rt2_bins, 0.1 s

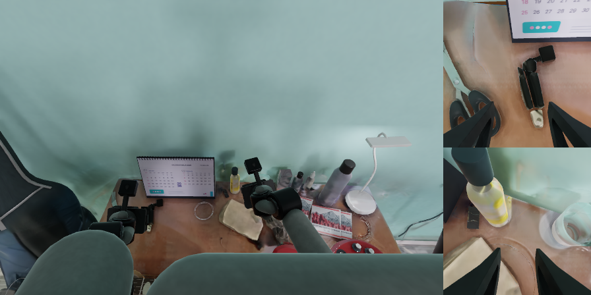R 475 -35 80, 64 19 -75, 31 -95 2, 32. L 385 324 79, 61 3 -79, -1 -100 -4, 51. Base. Camera 63 61 714, 69 0 -72, 0 -100 0

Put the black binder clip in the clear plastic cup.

0 127 137 121 129 129 130 180 128 128 131 128 130 117 108 128 128 128
